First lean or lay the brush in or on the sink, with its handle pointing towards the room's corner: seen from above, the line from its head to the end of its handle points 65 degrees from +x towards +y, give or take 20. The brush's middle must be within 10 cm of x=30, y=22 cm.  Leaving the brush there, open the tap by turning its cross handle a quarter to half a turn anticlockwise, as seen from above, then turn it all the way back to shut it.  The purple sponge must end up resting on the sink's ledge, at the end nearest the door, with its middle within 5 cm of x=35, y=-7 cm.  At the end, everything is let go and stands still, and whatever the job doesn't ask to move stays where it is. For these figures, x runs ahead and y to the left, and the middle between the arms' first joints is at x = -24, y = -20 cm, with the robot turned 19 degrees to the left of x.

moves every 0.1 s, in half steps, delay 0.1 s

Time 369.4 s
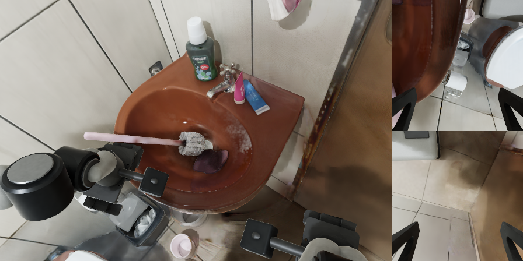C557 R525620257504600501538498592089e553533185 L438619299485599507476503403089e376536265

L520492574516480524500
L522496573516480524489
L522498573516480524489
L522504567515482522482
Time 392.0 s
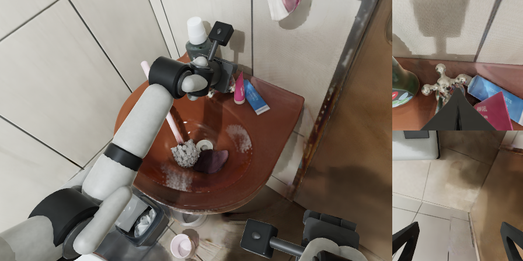C557 R525620257504600501538498592089e553533185 L498618370544568560581500441000e436581269

L478520498494510502500
L481516501496512501500
L483512505496512501500
L489508504496506501500
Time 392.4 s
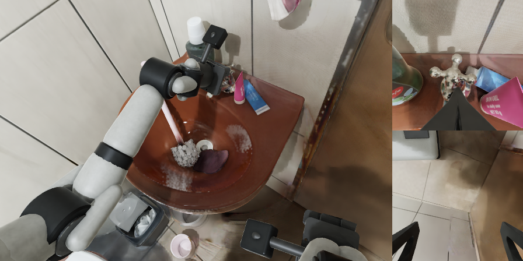C557 R525620257504600501538498592089e553533185 L495620370547569555576499435000e432581270

L489508504498504501500
L490510502498506501500
L488510502498508501500
L489510504499508503500
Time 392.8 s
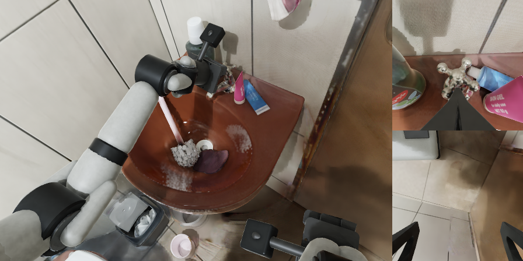C557 R525620257504600501538498592089e553533185 L494620371550569553574499432000e430580272

L487512505496508501500
L489512504496506501500
L490512502
L493512498
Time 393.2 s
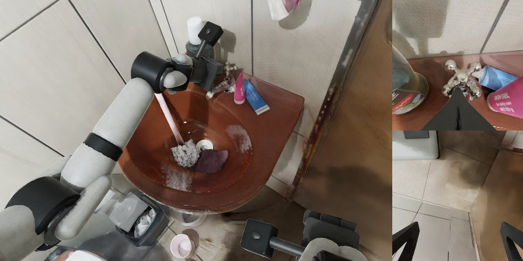C557 R525620257504600501538498592089e553533185 L493620372552569550570498429000e429577273

L494512496
L494512496
L494512496
L497508497
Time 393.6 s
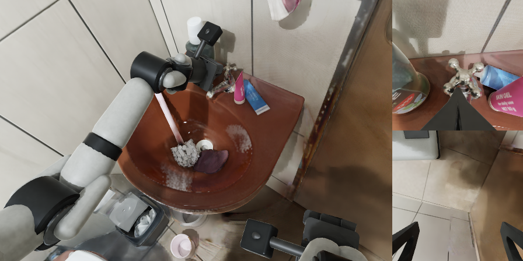C557 R525620257504600501538498592089e553533185 L492620373552569550570499429000e429577273

L497504499
L499504498
hold
hold
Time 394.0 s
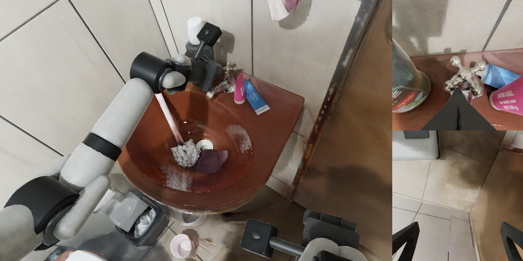C557 R525620257504600501538498592089e553533185 L492621373552569550570499429000e429577273

hold
L501498504500502500500
L500500506500504500500
L501500508
L506490510504504499500
L506490510
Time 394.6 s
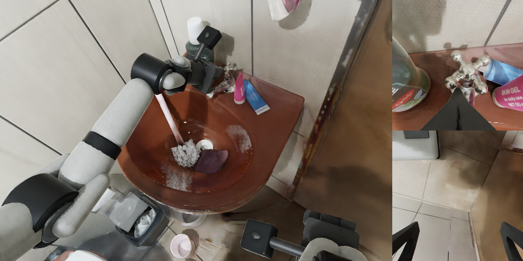C557 R525620257504600501538498592089e553533185 L491623373552571548569498428000e429576274

L506492510
L508490510502502499500
L515488505
L516488507
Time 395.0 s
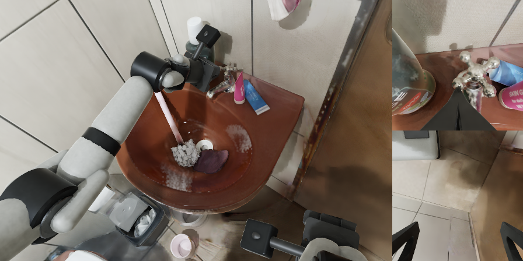C557 R525620257504600501538498592089e553533185 L490623375551571548569499427000e430573275

L516488507
L517486506
L517486506
L517484504
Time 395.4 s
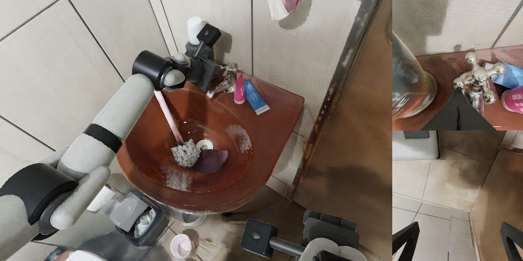C557 R525620257504600501538498592089e553533185 L490624376551571548569500427000e432571275

L515484501502504495500
L515486501502504495500
L511488502
L511488502
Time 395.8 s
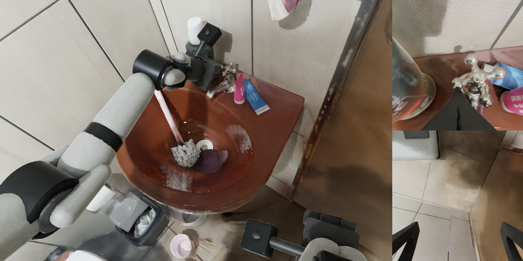C557 R525620257504600501538498592089e553533185 L491624376552571547568499427000e432570275

L509490501
L509492501
L506494500
L506494500
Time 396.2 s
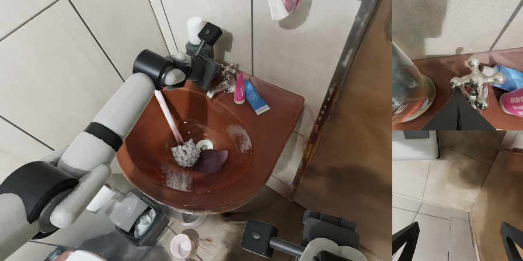C557 R525620257504600501538498592089e553533185 L492623376553570547568499426000e433570275

hold
hold
L497496497
L491494493500502500500
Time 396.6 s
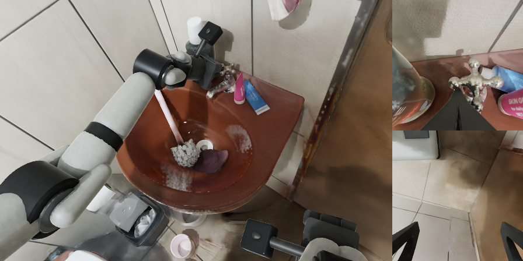C557 R525620257504600501538498592089e553533185 L492623376553570547567499426000e432570275

L485488495
L481488496501502502500
L481488495
L474494493
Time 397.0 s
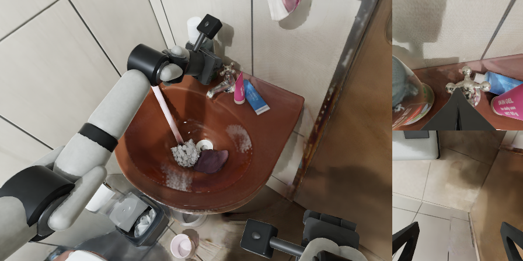C557 R525620257504600501538498592089e553533185 L493616375556567548565499424000e429573275

L461494483495498504500
L454486475495500504500
L461498483498498505500
L472518494496496506500
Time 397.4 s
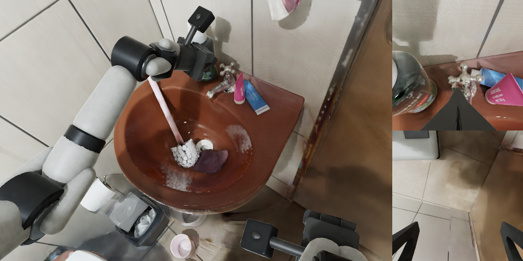C557 R525620257504600501538498592089e553533185 L489609373557567547564499423000e423576275

L483528496495496504500
L486522497495498504500
L487520499497498503500
L487520499497498503500
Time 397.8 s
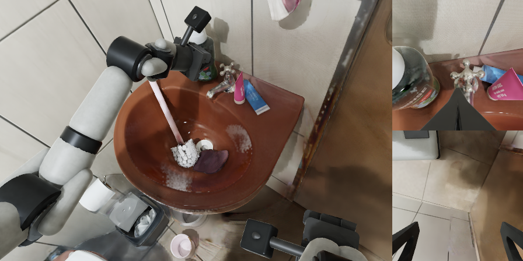C557 R525620257504600501538498592089e553533185 L488610372557568547564499424000e421577274

L490516497
L493512498
L494508500
L496504501
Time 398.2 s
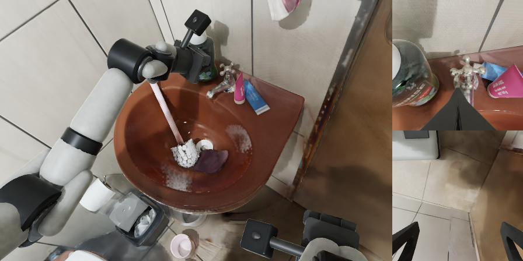C557 R525620257504600501538498592089e553533185 L487611372556569546565499424000e421577274

hold
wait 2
L482500475500506504514
L464502452501514508507
L461504451500514506506
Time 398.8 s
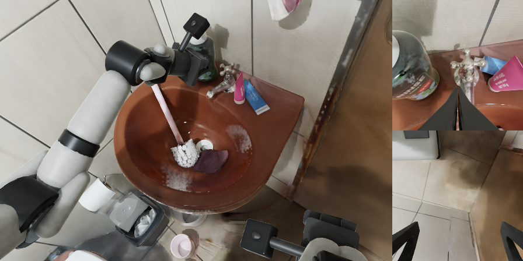C557 R525620257504600501538498592089e553533185 L485612369555570545563500422004e418578274

L470514460500520511500
L483516457499532515507
L489510461502538516514
L485498472507536517512
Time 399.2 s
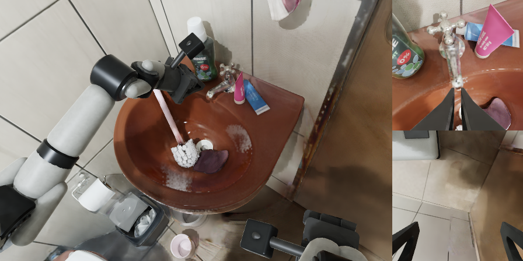C557 R525620257504600501538498592089e553533185 L480617359555576533548503413010e406580272

L488492475507536517512
L490496469505538517508
L488502470505538517512
L488504470505538517509
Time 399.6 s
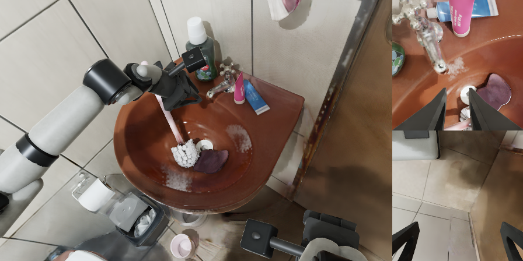C557 R525620257504600501538498592089e553533185 L477619352552583521524509403025e398573274

L492506469504538516513
L492510469504538516509
L488518468505538517515
L489524466503538518511
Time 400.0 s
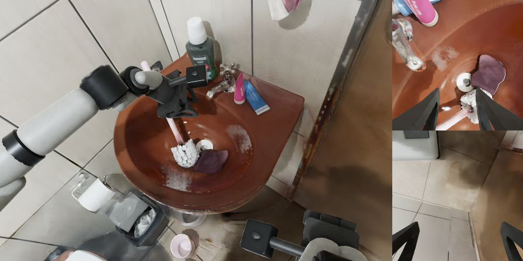C557 R525620257504600501538498592089e553533185 L475622345546588509497512401041e395568274

L488536468503536518517
L488542470502536516512
L491554471501534514521
L492560475501530514516
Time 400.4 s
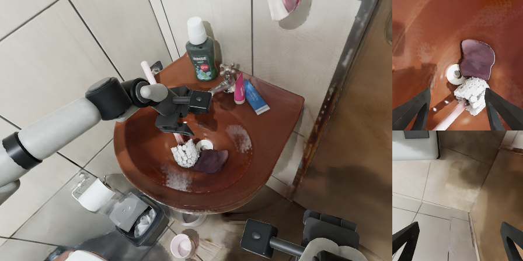C557 R525620257504600501538498592089e553533185 L472631339536593500471512405062e394566274

L498556477501524513509
L510546475498522507517
L510536481500518504516
L505534485500514504510
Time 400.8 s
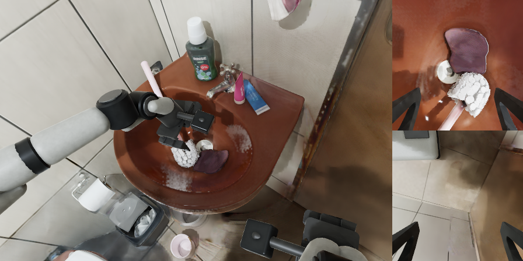C557 R525620257504600501538498592089e553533185 L471641336528596497456510411084e396567274

L505528485500512504500
L508522486499510503500
L508518488499508503500
L506514489499508503500
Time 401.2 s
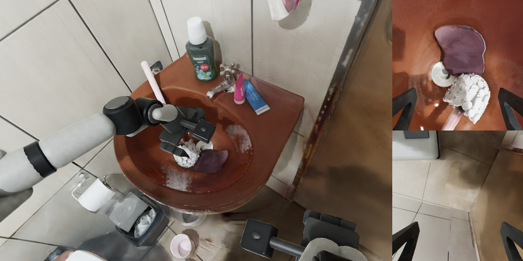C557 R525620257504600501538498592089e553533185 L470646335525597496451509413088e398569274

L508512488498508501500
L508510488498506501500
L507512491
L507512491498506501500
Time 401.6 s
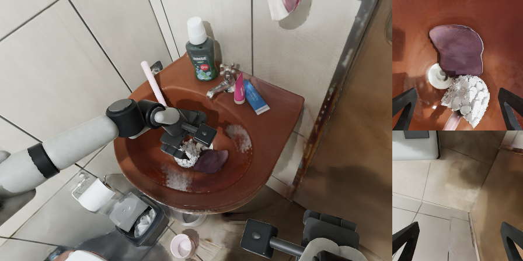C557 R525620257504600501538498592089e553533185 L470648334524597495449508415088e398570274

L505510492498506501500
L507504491
L508500493
L508500493
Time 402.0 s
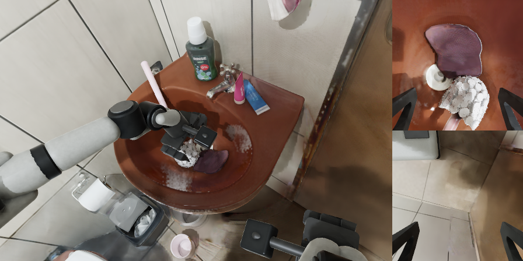C557 R525620257504600501538498592089e553533185 L470650333523597494448507415088e399570274

L509500495
L509500495
L507500495
hold
hold
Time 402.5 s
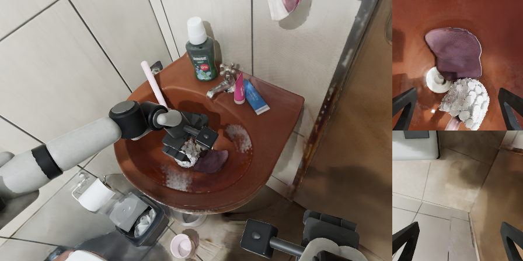C557 R525620257504600501538498592089e553533185 L471650333523597493446507416088e400571274

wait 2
L511528496
L519554493498500501500
L522558489
L522546491497498499500
L520532503
